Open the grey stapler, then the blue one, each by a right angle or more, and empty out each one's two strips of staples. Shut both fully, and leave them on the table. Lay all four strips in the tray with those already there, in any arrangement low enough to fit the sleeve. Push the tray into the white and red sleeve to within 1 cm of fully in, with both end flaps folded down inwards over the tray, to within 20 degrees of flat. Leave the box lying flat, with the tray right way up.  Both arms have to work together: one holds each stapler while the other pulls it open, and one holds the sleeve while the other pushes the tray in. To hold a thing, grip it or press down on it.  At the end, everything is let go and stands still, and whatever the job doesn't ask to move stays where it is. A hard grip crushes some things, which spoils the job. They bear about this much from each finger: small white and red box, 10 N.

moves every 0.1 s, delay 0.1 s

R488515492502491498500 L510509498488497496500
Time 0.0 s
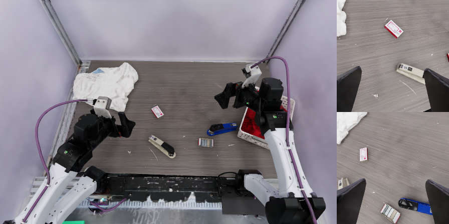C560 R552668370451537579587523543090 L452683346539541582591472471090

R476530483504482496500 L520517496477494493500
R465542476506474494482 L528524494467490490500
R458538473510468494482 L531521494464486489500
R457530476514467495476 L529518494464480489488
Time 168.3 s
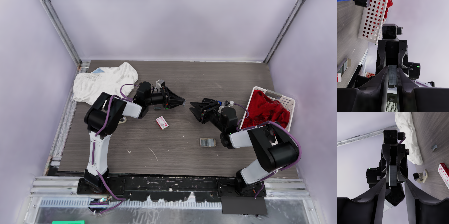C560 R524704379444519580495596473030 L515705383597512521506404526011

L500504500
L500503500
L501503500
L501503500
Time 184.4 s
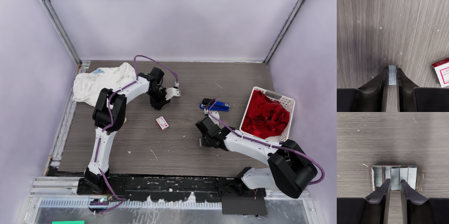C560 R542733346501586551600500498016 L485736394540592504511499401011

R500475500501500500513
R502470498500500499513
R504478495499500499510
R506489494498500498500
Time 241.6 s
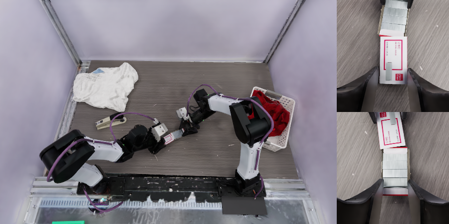C560 R511731354423555466462503592037 L490732344573552543550500414041

hold
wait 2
R500500499
R501500497
R502500496
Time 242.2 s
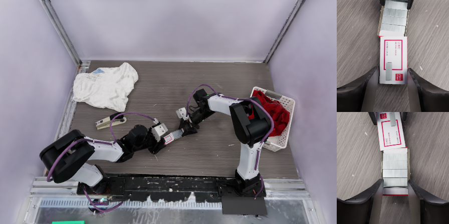C560 R510731354423555466461503592037 L490732344573552543550500414041

R502499496
R501499498
hold
hold
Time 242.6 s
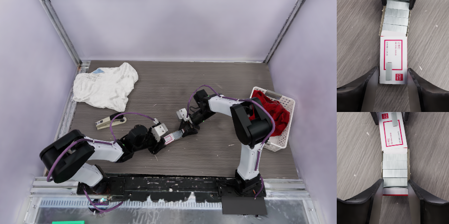C560 R511730354423555467461502592037 L490732344574552543550500414041

hold
R499500500500498500490
R497500500500495500490
R495500500499492500490
R494500501499491500490
R493502501497489501490
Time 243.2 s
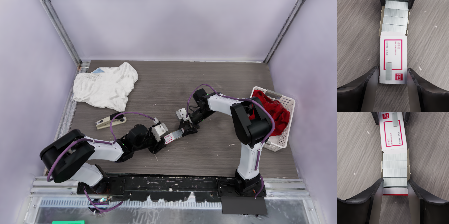C560 R510730354425556465458501591037 L491732344574552543550500413041

R493503501497489502490
R493503501497488502490
R493502501497488503490
R493502498498492503490
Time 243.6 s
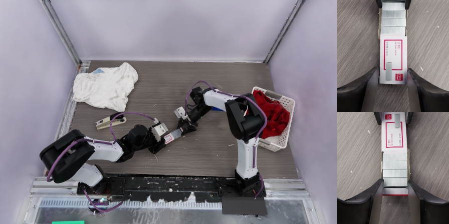C560 R509730355429555457450502587037 L490732344573552544551501414040

R492502495498496503490
R492501493498500503490
R491501491498503503490
R492500492498503503490 L501499499
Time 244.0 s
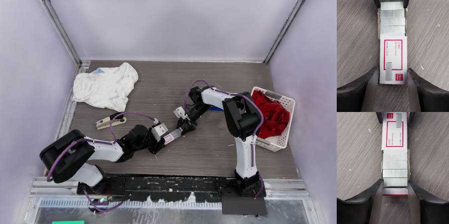C560 R509731355430555455447502585037 L490733344573554543551500414040

R492497495498502503490 L502496501
R492496497498501503490 L502495503
R492496498498500503490 L502495503
R492496498499500503490 L502495503
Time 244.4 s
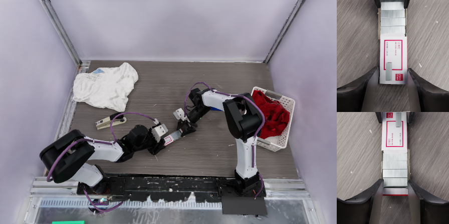C560 R509732354429556456449503586037 L490733343573554542550500413040

R492496498499500504490 L502495503
R492496498499500504490 L502495503
R493496498499500504490 L502495503
R494496497499500504490 L503495503
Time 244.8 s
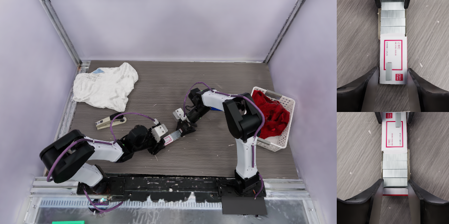C560 R508732354429556456449503586037 L489733343572554542551500414040

R494496497499500503490 L503495502
R495496497499500503490 L503495502
R495495497499499503490 L503495502
R496495498499499503490 L503495502
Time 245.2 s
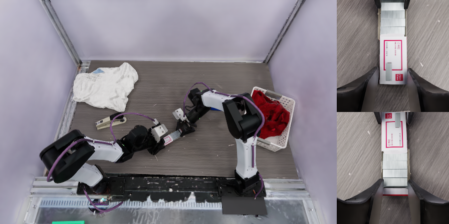C560 R508732354429556457450503586037 L489734343572555543551500414040

R499494498499502503490 L504495502
R501494499499505503490 L503495502
R503494499499508503490 L504495502
R504493499498509503490 L503495502
R503494500497508503490 L503495503
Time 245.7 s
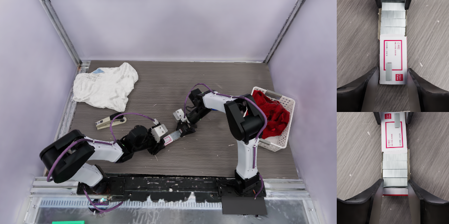C560 R508732353427555460452501588037 L490733343573554543550500414040

R503497503498506501490 L501498502
R503498504498504501490
R503498504498503501490
R502498503498499500490
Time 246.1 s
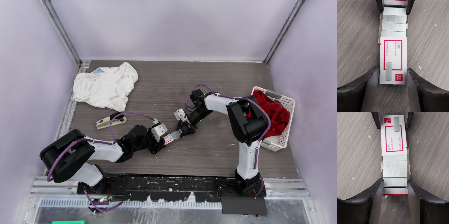C560 R508731353425554462455501589037 L490732344574552543550500413041

R500499503498495500490
R498499505499492500490
R498501505498489500490 L499503500
R498503503498488499490 L499504498
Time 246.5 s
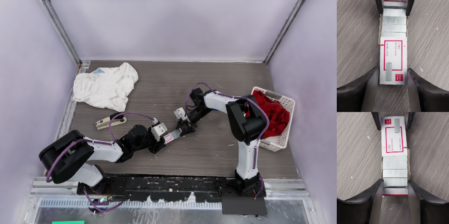C560 R508729354426554459452501588037 L490731345574551545551501414041

R499504501498487499490 L500505496497502502500
R500504499499490499490 L500505495497502501500
R501504498500492499490 L500505495497502501500
R502503496500494499490 L500505494497502501500
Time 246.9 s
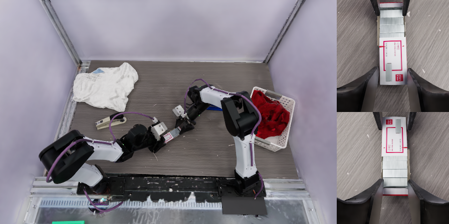C560 R507729356429552453445502584037 L490731345573551545552501415041

R502504497500495499490 L499505495498502501500
R502504498500499499490 L499506496
R503505499500502499490 L498505497
R503505499501505499490 L498505498
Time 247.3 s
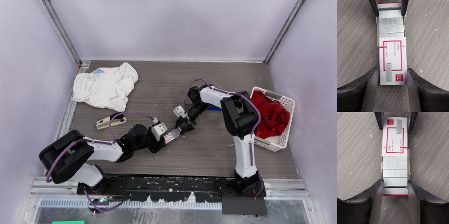C560 R507729355430552451444502583037 L491731345574550544550500414041

R503505498501507499490 L498505498
R503502501502506499490 L498502500
R502499505503504499490 L498500503
R502499506503503499490 L498500503
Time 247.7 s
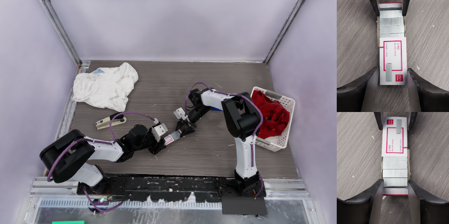C560 R508731353428551453448504585037 L491732343575552541549499413041

R502499506503502499490 L498500503
R502499505503502499490 L498500502
R503499505502501499490 L498500502
R503499504
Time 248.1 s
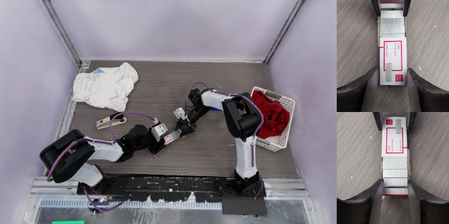C560 R507731354427551455449503586037 L490732344574552542550499413041

R503499503
R503500503
R503500502
R503501502 L499501499
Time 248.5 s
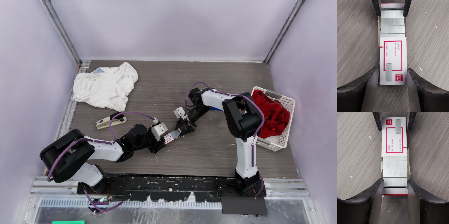C560 R507731354427552455449502586037 L490732344574551543550500413041

R502501502 L499502499
R502501501 L499502498
L499502498
L499502499
L499502499
L499502499
L499502499
L499502498
L499502498
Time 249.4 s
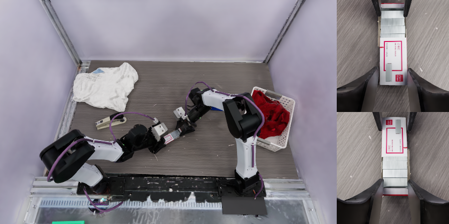C560 R507730354427552455449502586037 L491731344574551543550500413041

R501502500 L499502498
R501502500 L499502498
R501502500 L499502498
R501502500 L499502498
R501502500 L498502499
R500505499 L498504499
R500507499 L498506499
R499510499 L499508499
R499512499 L499510499
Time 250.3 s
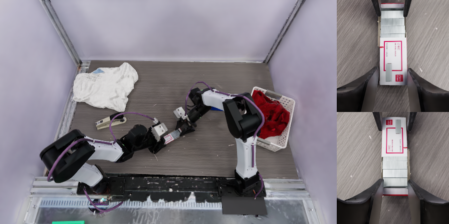C560 R508730354427552455449502586037 L491732344575551543550500413041

R498514498499500501490 L498511498
R497516497 L497511498
R497515496 L497510497498500502500
R497514495497500502490 L497509497497500502500
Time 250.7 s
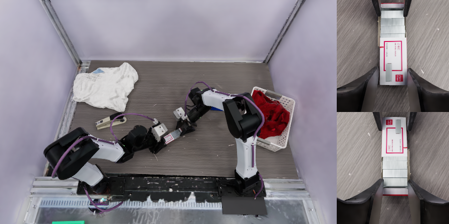C560 R508731355428554456449502586037 L491733345575549544550501414041

R497513495497500502490 L497508497497500502500
R498512495497500502490 L497507497497500502500
R498512495497500502490 L497507497498500502500
R498512495497500502490 L497507497498500502500
R498510496497500502490 L497506497
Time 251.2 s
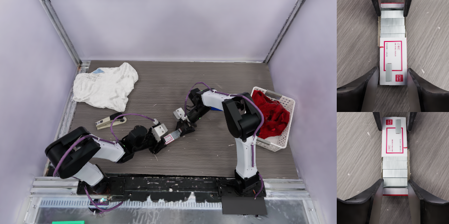C560 R508732354428553456449502586037 L491734345575550544550501414041

R498507497 L498503498
R499503499
R500502499
R500502498
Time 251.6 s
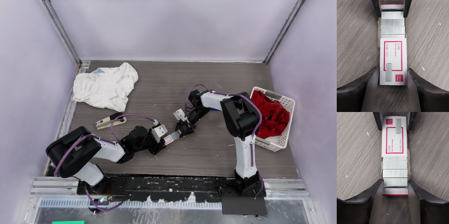C560 R507734354427551455449502586037 L490735344574551543550500414040

R500501498
R501501498
R500501498
hold
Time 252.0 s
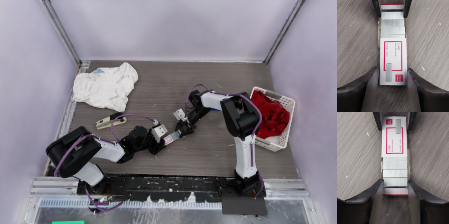C560 R507734354427551455449502586037 L490735344574551543550500414040

hold
R500501499500500499516
R500501499500500499516
R501501499500500499514
hold
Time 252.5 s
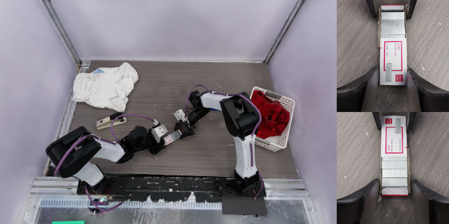C560 R507735354426551455449501586051 L490735344574551543550500414040

R501499499
R501499499
R501499499
R507498503
R511498506
R515497508
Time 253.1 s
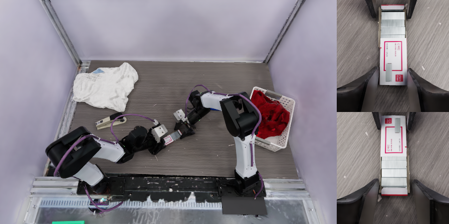C560 R507735354426551455449502586051 L490735344574552543550500414040

R513497509500501499500
R513497511
R512497511
R511497511
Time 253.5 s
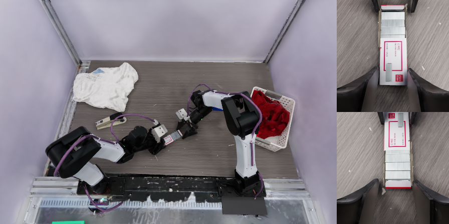C560 R510735354427550454449504586052 L490735344574552543550500414040

R512497512
R512497512
R510497511
R507497509
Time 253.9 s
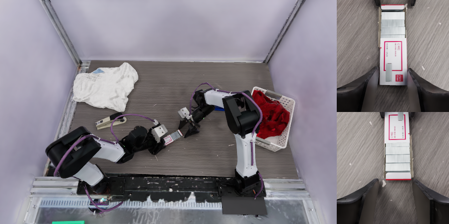C560 R512735356426550455449504586052 L490735344574552543550500414040

R505497507
R504497506
R503497507
R503497507502500500460
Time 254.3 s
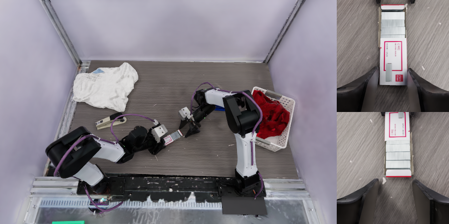C560 R513734356427550454449504586052 L490735344574552543550500414040

R503497506502500500460
R503498504501500500470
R502499501
hold
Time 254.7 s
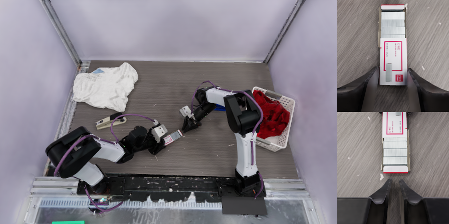C560 R514734358427551455449502586012 L490735344574552543550500414040

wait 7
R497501498
R494500497
R492500495
R492501496
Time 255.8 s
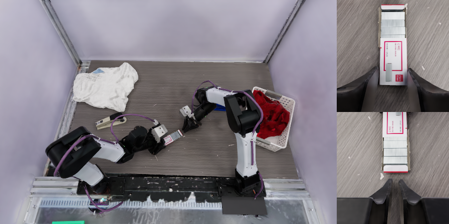C560 R514734358427551455449502586011 L490735344574552543550500414040

R491500493
R490500492
R491499492
R490497493
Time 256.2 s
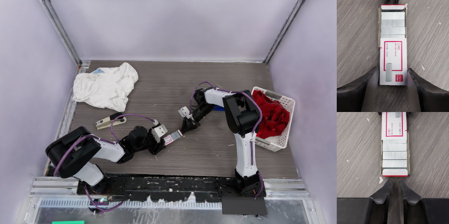C560 R512735357427552455449503586011 L490735344574552543550500414040

R489496493
R490496493
R489496492
R487496491
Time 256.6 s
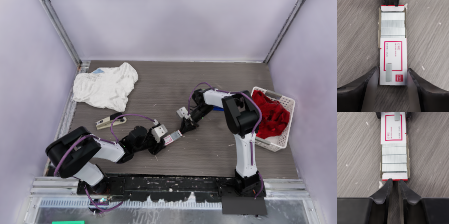C560 R511735356427551455450504586011 L490735344574552543550500414040

R487496491
R486496490
R485496489
R486497489
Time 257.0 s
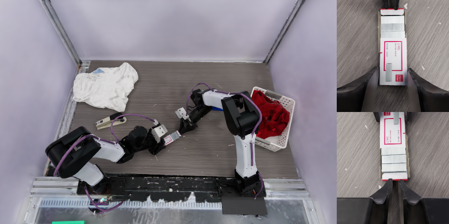C560 R509735356427552456450504587011 L490735344574552543550500414040

R485496489
R485496488
R486497489
R485497489501498502500
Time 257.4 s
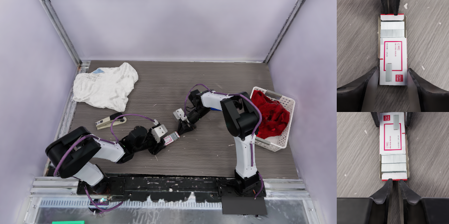C560 R507735354427552456450504587011 L490735344574552543550500414040

R485496488
R486496489
R486497488
R486496488
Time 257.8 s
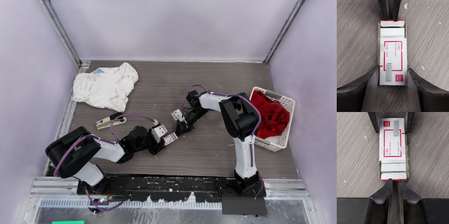C560 R505735353427552456450504586011 L490735344574552543550500414040

R487497488
R486497488
R486497488
R487497488
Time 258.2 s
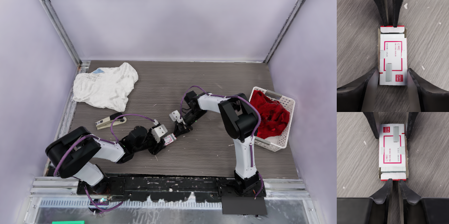C560 R503735352427552456450504586011 L490735344574552543550500414040

R489497490
R491497491
R493497492
R494497492
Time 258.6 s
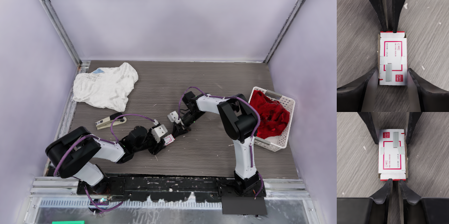C560 R501735351427552455450503586011 L490735344574552543550500414040

R495497493
R496497493
R497497494
R497497496
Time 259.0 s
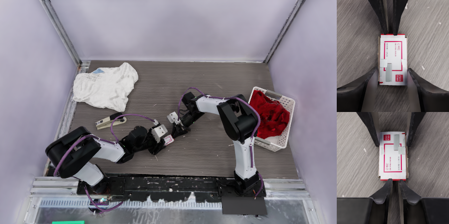C560 R500735350427552456449502586011 L490735344574552543550500414040

R498497497
R499497498
R500497499
R500497499
